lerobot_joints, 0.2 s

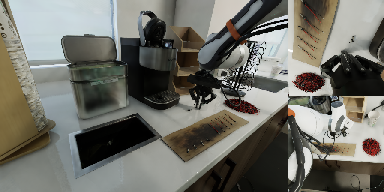R joints 10 22 -19 -121 11 142 55, 573 -93 13, 0 -1 -100, 95 30 0, 14. Camera 262 484 331, 74 -53 -42, -56 -83 4
{"j1.pos": 9.8, "j2.pos": 21.9, "j3.pos": -19.3, "j4.pos": -121.0, "j5.pos": 11.5, "j6.pos": 142.5, "j7.pos": 54.7, "grip.pos": 16}

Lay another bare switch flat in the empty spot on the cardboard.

{"j1.pos": 9.7, "j2.pos": 21.9, "j3.pos": -19.2, "j4.pos": -121.0, "j5.pos": 11.5, "j6.pos": 142.5, "j7.pos": 54.7, "grip.pos": 0}
